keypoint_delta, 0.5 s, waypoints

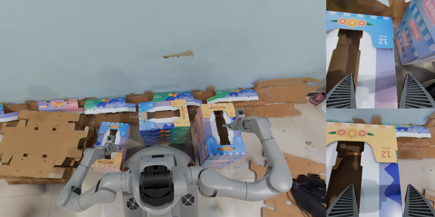R 482 1190 552, 6 91 41, 100 -8 3, 119. L -385 1463 503, 14 88 45, 99 -11 -9, 118. Camera 1746, -1 86 50, 100 1 0

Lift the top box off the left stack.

R501500500495501500504499500 L499508513488499505514497503
